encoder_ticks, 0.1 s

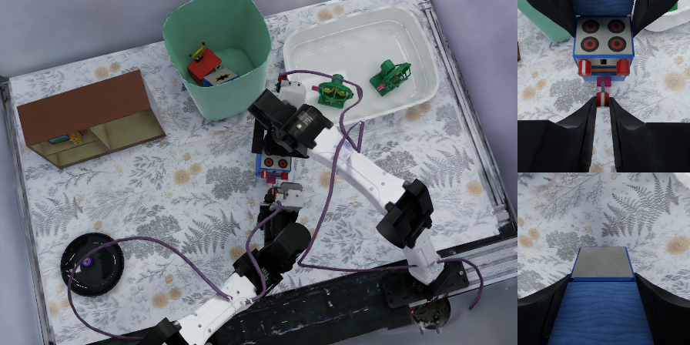R joints 34 122 119 -70 7 54, 380 -44 156, 31 4 -95, -33 -93 -15, 72. L joints -64 89 52 7 -43 -12, 280 -8 158, 90 -26 -36, -33 -93 -15, 14. Camera 57 88 1387, 22 -6 -97, -27 -96 0
2433,3438,3403,1247,2131,2657,72,1324,3061,2635,2130,1557,1906,14

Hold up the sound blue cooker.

2433,3438,3403,1247,2131,2657,31,1324,3069,2655,2130,1565,1913,0
